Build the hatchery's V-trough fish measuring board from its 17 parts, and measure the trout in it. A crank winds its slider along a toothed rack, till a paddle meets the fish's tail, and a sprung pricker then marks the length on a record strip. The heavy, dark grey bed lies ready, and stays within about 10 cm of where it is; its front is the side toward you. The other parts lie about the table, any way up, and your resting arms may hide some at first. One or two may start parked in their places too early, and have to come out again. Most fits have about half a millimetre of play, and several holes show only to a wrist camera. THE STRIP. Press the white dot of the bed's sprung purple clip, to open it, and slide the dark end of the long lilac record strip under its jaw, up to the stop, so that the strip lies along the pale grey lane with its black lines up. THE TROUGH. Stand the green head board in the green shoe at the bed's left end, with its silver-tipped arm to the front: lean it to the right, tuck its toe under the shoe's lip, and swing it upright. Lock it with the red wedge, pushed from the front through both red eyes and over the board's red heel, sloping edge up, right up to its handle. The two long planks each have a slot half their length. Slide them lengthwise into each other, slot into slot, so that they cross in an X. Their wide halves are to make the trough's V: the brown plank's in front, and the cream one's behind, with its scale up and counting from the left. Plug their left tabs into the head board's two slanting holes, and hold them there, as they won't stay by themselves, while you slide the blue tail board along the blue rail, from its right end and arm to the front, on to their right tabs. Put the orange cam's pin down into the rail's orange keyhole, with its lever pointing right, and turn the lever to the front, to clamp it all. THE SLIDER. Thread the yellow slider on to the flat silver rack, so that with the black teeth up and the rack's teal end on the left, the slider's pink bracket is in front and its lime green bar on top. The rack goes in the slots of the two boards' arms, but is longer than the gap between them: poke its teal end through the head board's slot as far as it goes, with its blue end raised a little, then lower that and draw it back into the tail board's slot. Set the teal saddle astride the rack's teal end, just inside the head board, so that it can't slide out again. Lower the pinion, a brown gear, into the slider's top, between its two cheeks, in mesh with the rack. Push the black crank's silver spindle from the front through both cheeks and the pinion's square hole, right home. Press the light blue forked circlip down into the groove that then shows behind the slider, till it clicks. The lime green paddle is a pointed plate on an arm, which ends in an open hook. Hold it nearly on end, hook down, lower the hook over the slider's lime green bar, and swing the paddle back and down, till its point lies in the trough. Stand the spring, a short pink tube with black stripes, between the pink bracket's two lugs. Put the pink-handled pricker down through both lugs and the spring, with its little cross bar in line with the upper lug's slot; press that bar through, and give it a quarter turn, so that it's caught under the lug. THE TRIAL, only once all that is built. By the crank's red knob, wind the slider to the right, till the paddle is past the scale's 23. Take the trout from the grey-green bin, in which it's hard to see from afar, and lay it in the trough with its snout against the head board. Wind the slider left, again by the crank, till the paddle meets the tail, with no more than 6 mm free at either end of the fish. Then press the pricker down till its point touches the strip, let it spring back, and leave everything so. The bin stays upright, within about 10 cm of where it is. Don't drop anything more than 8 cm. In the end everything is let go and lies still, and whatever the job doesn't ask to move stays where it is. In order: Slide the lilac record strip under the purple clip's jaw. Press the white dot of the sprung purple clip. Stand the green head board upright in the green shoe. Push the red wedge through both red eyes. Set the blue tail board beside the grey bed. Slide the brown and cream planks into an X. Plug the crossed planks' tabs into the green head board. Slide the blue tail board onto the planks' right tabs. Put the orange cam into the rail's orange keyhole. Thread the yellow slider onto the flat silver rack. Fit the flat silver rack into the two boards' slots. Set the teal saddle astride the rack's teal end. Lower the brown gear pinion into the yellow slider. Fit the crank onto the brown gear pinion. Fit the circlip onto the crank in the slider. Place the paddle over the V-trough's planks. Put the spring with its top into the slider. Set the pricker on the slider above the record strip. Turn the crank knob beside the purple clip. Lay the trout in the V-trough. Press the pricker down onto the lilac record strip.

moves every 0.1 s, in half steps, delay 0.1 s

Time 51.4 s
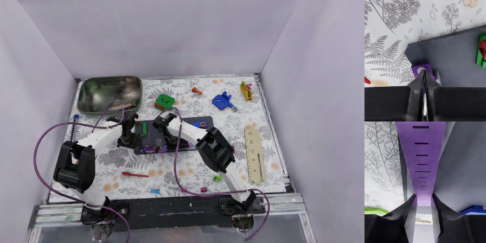C561 R507740345519598502475503597024 L449735340499600502519498598000

R488488534507496514490 L498506490
R488488534507498514490 L498506490
R488488534507498514490 L498506490
R489488530507500514490 L498506490
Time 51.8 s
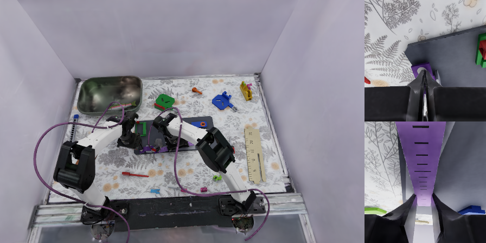C561 R507740345519598502473503596024 L449735340499600502519498598000

R487488525507500514490 L498506490
R487488521507502512490 L498506490
R489490516506504510490 L498506490
R490490508506506506490 L498506490
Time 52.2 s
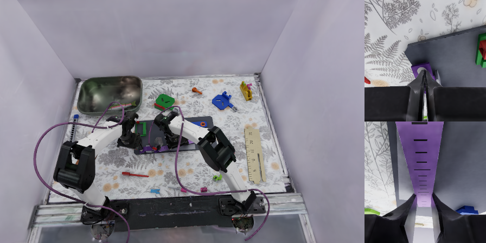C561 R506739348514599503470502595024 L449735340499600502519498598000

R496492502504506502490 L498506490
R500496496502506496490 L498506490
R502496494502506496490 L498506490
R502496494502504496490 L498506490
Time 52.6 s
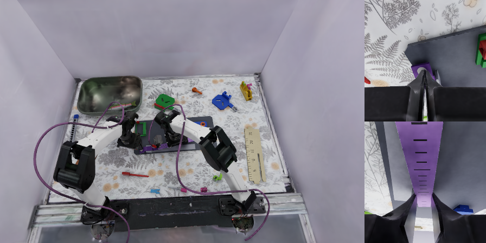C561 R505739350511599504471499596024 L449735340499600502519498598000

R502496494 L498506490
R502496496 L498506490
R502496496 L498506490
L498506490
